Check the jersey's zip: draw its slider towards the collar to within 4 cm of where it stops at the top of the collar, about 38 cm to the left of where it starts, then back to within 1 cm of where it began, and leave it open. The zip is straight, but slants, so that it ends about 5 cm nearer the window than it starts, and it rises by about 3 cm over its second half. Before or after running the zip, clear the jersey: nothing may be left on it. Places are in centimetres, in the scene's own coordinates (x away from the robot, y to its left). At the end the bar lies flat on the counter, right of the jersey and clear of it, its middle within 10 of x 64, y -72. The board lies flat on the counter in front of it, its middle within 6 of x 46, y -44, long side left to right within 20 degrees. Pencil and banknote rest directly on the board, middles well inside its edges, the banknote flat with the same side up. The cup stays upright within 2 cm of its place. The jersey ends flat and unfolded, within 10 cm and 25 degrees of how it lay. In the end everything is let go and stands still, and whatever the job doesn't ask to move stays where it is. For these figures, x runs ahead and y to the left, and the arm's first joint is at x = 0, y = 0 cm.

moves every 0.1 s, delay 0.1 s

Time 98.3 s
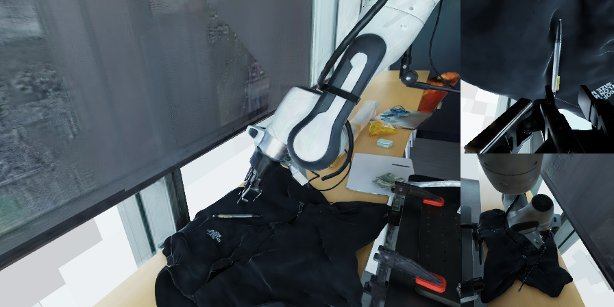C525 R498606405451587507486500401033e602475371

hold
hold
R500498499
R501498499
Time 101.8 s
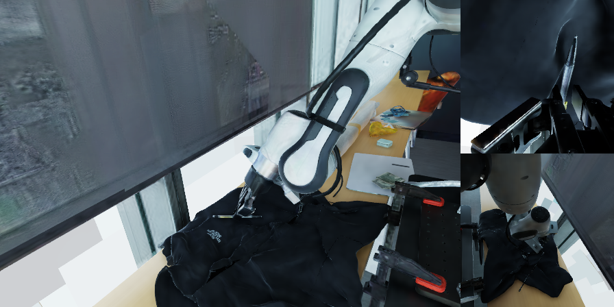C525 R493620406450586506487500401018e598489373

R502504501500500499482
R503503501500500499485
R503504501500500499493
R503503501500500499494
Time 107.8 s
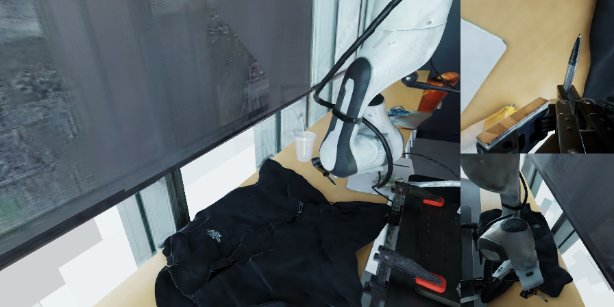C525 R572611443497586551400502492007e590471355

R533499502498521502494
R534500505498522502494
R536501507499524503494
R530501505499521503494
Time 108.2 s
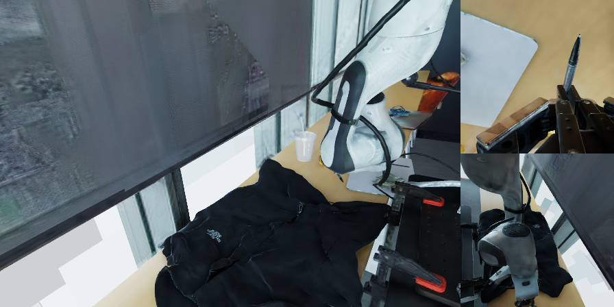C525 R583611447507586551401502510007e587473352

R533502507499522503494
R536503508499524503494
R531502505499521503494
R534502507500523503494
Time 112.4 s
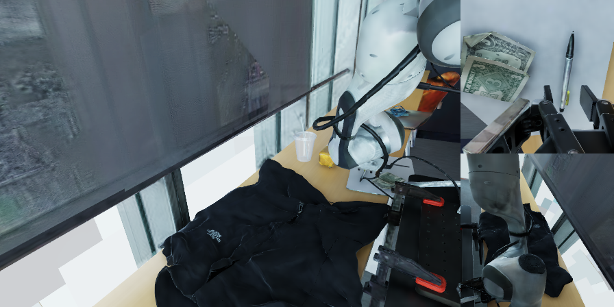C525 R612617456532586540423499564040e579489347

R467480468493503505508
R466487468492504506500
R464491469491504506500
R464492471491504506500
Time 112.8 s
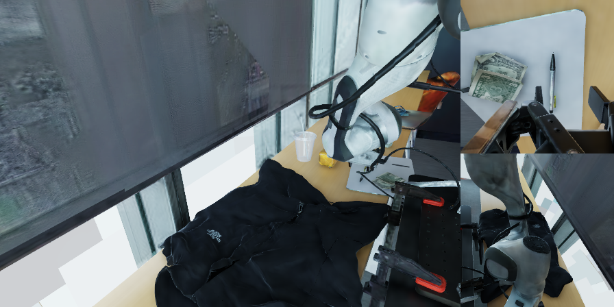C525 R602611449529589536423499564053e577482339

R462492471491504507500
R473493479493504505500e504482492
R473493479493504505500
R471493477493505505500
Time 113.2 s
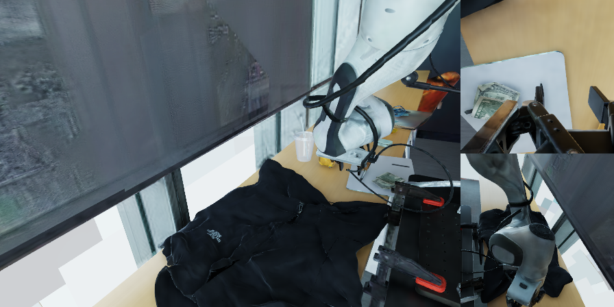C525 R591610441524592530424499565053e578477335

R464494473492505506500
R471495479493504505500
R468495478493503505500
R466495477492504506500
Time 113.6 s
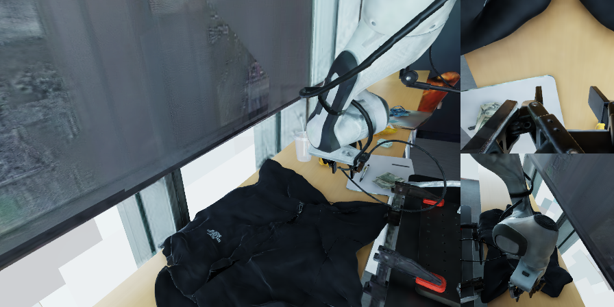C525 R582609435520595525426498567053e578473332

R461495475491504507500
R468495481493504505500
R464495480493504506500
R462496478493504506500e505489500
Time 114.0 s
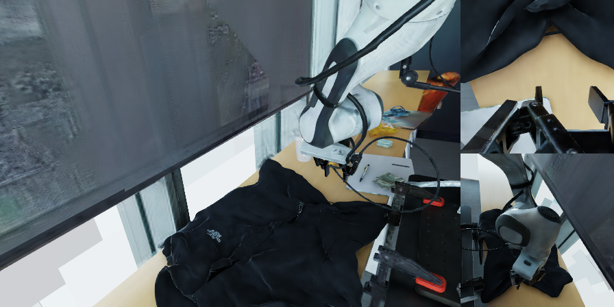C525 R574607429516597519427499568053e579470330

R457496475492504507500
R465497481493503505500
R464496481492503505500
R462495479492504506500
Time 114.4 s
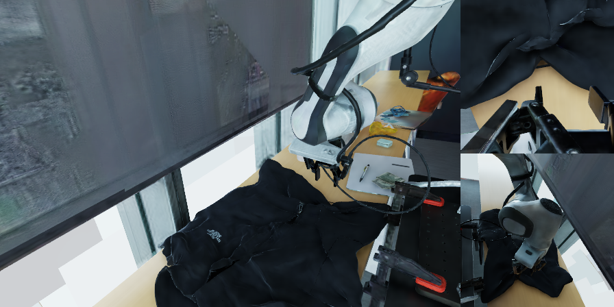C525 R564607422511598514428498569053e581467328

R460496477491504506500
R465496481493504505500
R468497483493504504500
R472497485494504504500
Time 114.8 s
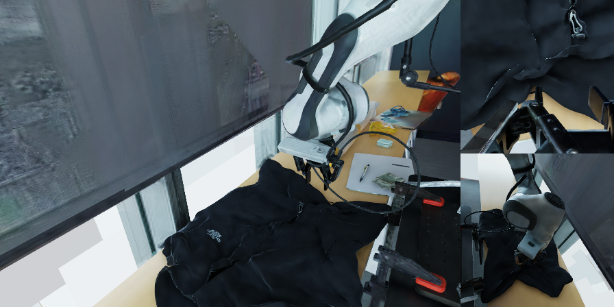C525 R555605417506599509429498570053e582465328

R474498486494503504500
R477499488494503504500
R479499489494503503500
R481500491495504503500
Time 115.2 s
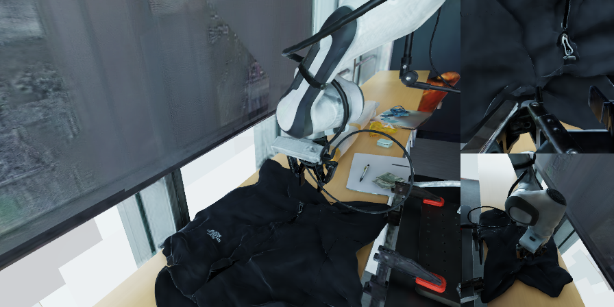C525 R550605413504600506429498570053e582464327

R482500492495504503500
R483500492495504503500
R483500492495504503500
R483500492495503503500
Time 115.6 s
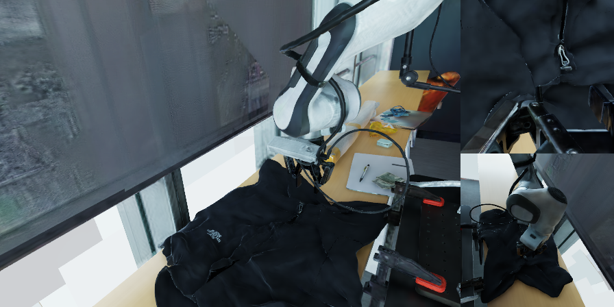C525 R547604411502600504429499571053e582464327

R485500493495503503500
R488501495496503502500
R490501496496504502500
R491501497496504502500
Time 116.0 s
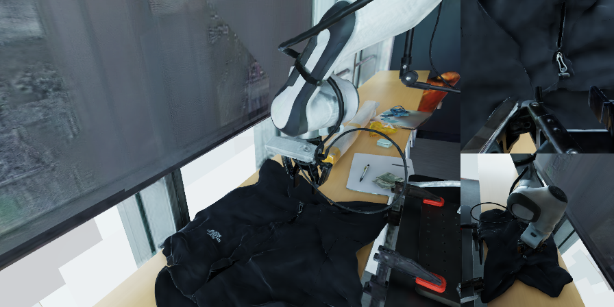C525 R545604410502600503429499570053e582464327

R491501497496504502500
R491501497496503502500
R492501499497503502500
R495501501
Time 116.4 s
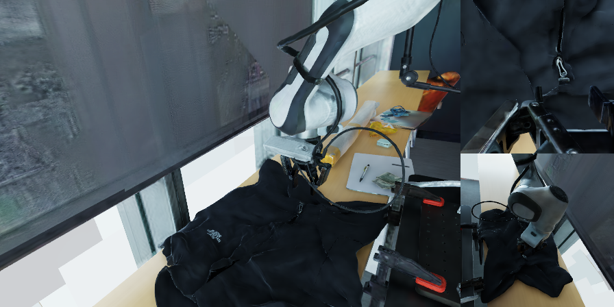C525 R544604409501600501430500572053e582464327

R499502503
R501503503
R501503502
R501504501
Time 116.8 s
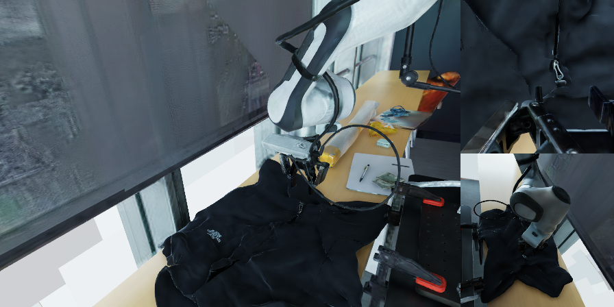C525 R543603409499600499432500573053e582464328

R500503500
R500503500
hold
hold
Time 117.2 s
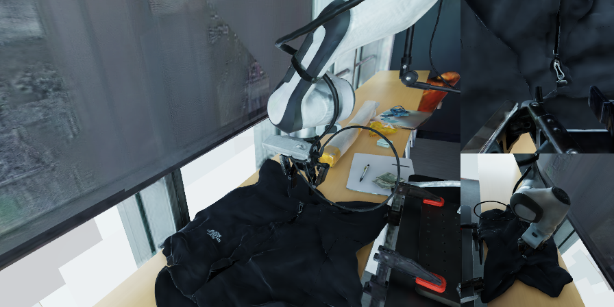C525 R543604409500600499432500573053e582464328

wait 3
R500509502
R500517503
R500523504
R501521506
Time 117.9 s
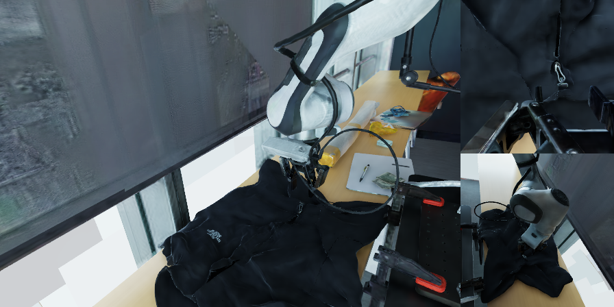C525 R543606409500600499432501574053e581466328

R501519508
R500516508
R499514507502498501500
R498512506502497501500
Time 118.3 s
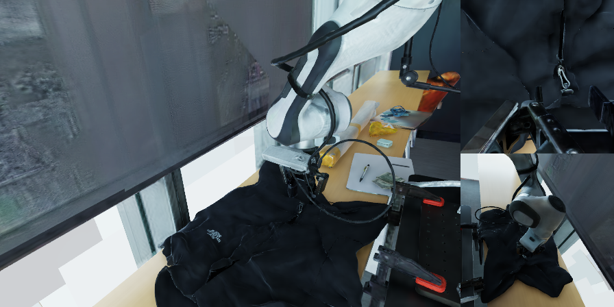C525 R543612409501600499433502574053e580470330

R499511506502497501500
R499508506502497501500
R499508506502498501500
R500509506
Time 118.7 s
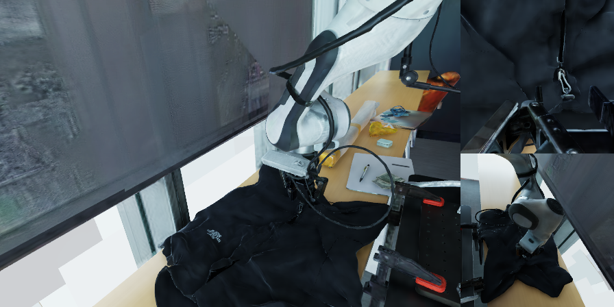C525 R543615409501600499433501574053e579472330

R500507506
R500505506501498501482
R500503506501497501482
R499501506501497501484
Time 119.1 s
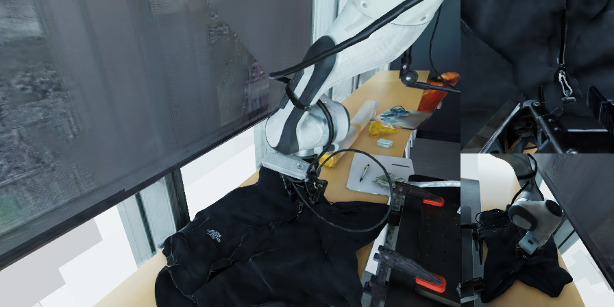C525 R543617409501600499433501574046e578473331

R500501505501497501494
R500501504
R500501504
R500500503
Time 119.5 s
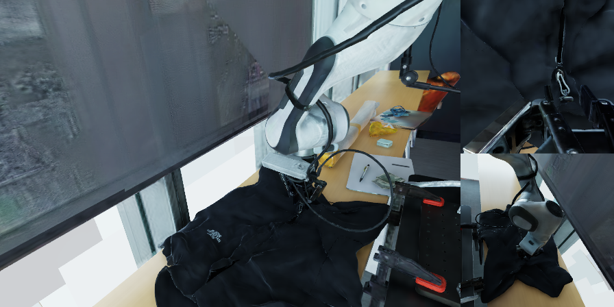C525 R543617410501600499432501573035e578473331

hold
hold
hold
hold
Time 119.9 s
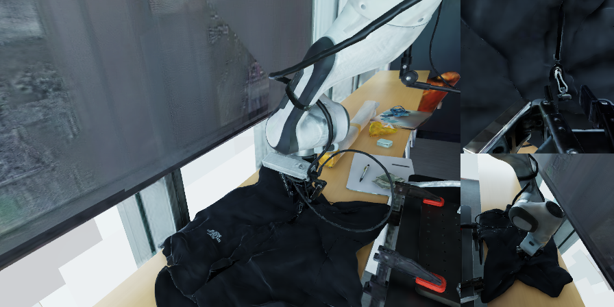C525 R543617411500600500431500572035e578473332

R500500499500501500466
R501500499500501500466
R501500499500501500469
R501500499500501500478
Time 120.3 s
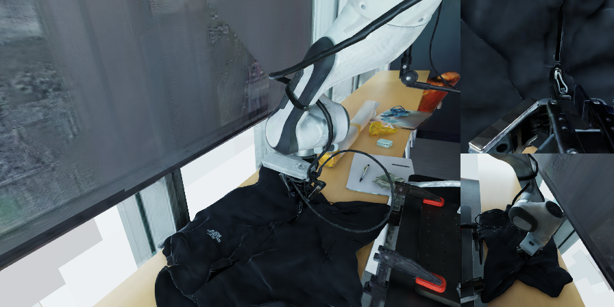C525 R543617411500600500431500572019e578473332

R501500499500501500486
R501500499500500500486
R501500499500500500486
R501499500
R501500499
R501500499
R501499500
R501499500
R501499499
R501499499
R501499500
R495499494
R488499488
R478499477
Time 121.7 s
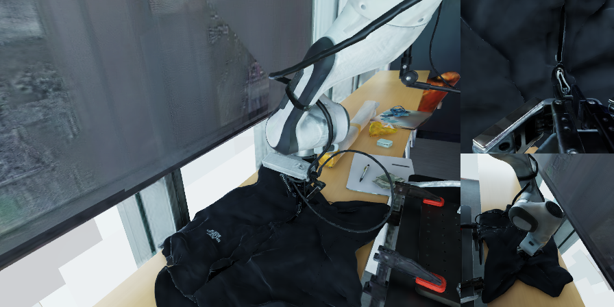C525 R543617411500600500431500572015e578473331

R467499467
R466500466
R463501463
R462503463
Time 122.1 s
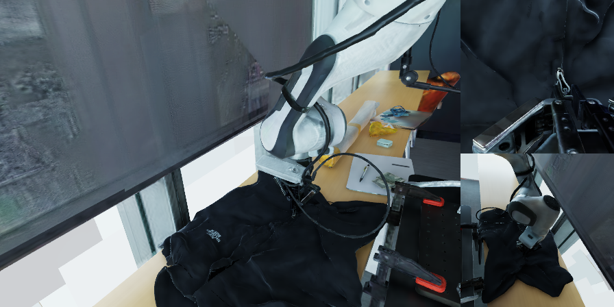C525 R536616404499600500431499572015e578473328

R465504465
R464504464
R464504464
R465504466
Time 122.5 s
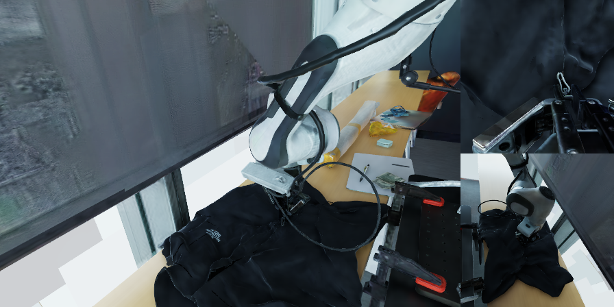C525 R526616395498600500431498572015e577473322

R464503465500501497490e496509486
R463502465500501497490e496509487
R464501466499501497490
R463499466
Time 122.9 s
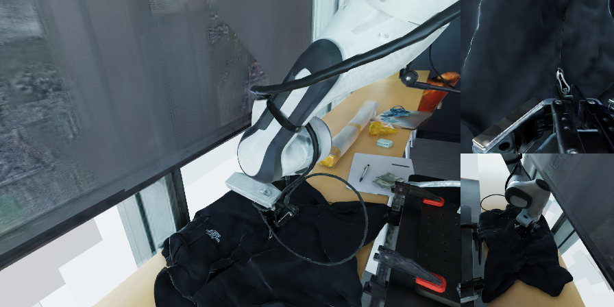C525 R516616385498600501431498572015e576475317

R462498465499501497490
R464497467500501497490
R463495466500501497490
R462493466500501497490
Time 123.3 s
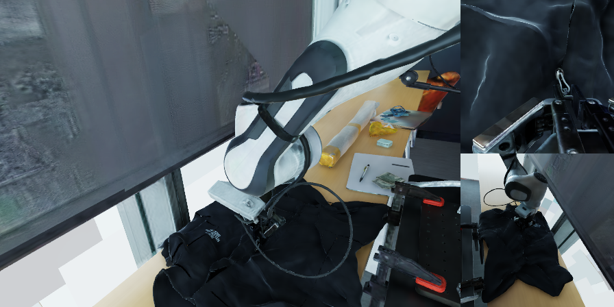C525 R507616376497600500431498572015e575476314

R464493468500501496490
R463492468500501496490
R463491468501501496490
R465492470501501496490
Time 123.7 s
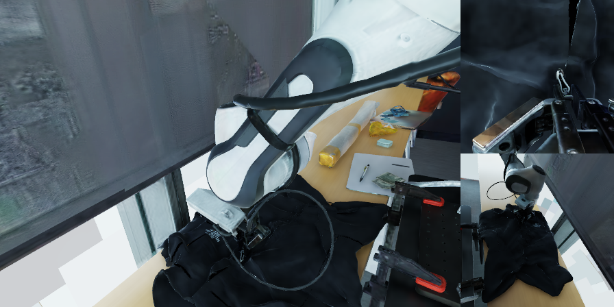C525 R497614366497600499431498572015e574478310

R465491469501501496490e496515492
R465492470502501496490e495516493
R467493472502501496490
R474496479502501496490
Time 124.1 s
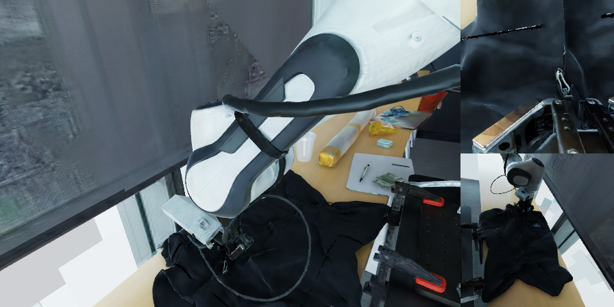C525 R487611357497600499431499572015e574480307

R478497483502501496490
R480498485502501496490
R482499487502501496490
R483499488502500497490
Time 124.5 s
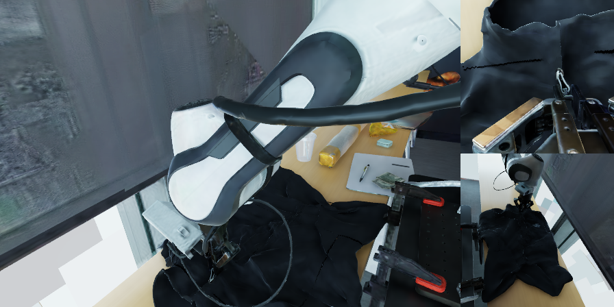C525 R481609351497600498431499572015e573482306

R486499490502500497490
R488499491502500497490
R489499492503500496490
R489499492503500496490
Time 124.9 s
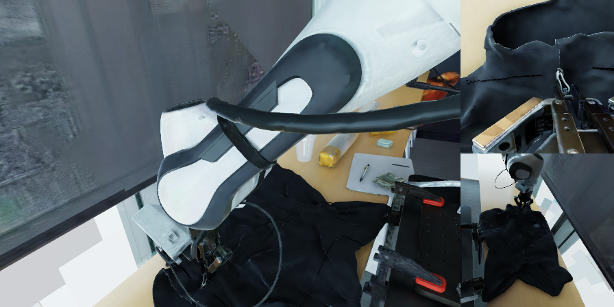C525 R478609348497600498431499573015e573484306

R490499492503500496490
R491499494503500496490
R494500496503500496490
R496500498503500496490
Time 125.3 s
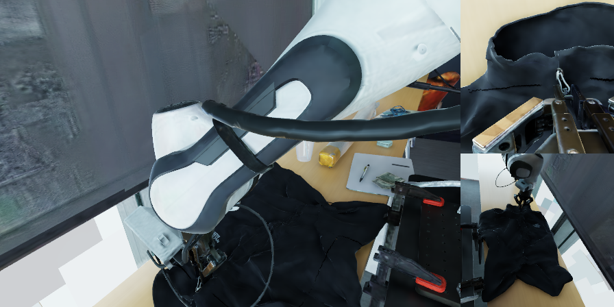C525 R475608346497600498431500573015e573485306

R498501500503500496490
R499501501503500496490
R499501501503500496490
R499500501502500497490
